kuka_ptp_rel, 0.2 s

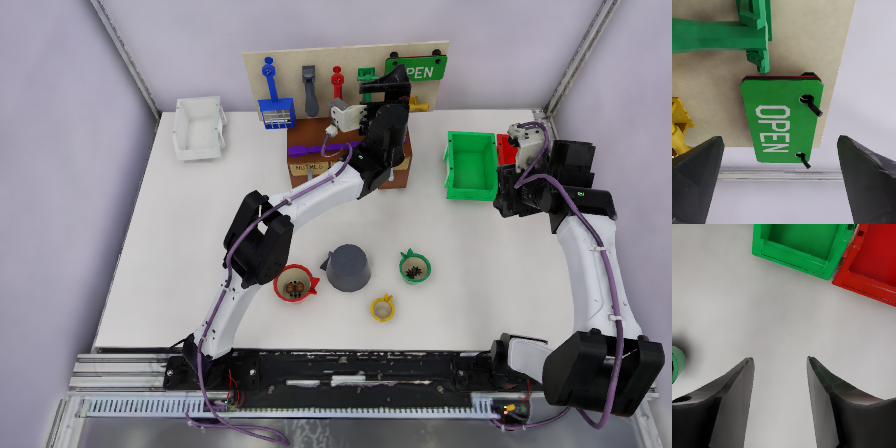R joints -10 68 63 -42 -16 -17, 311 -314 201, 68 18 -71, 26 -97 0, 41. L joints -46 131 113 18 -49 -90, 536 -92 297, 100 5 -1, 1 1 100, 84. Camera -166 14 957, 49 3 -87, 1 -100 -3

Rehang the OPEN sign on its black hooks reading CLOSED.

R: PTP_REL {A1 -0.17, A2 -0.11, A3 -0.11, A4 -0.27, A5 -0.17, A6 0.07}
R: GRIP(41.1)
L: PTP_REL {A1 0.48, A2 1.19, A3 2.04, A4 -0.86, A5 0.22, A6 0.08}
L: GRIP(83.6)
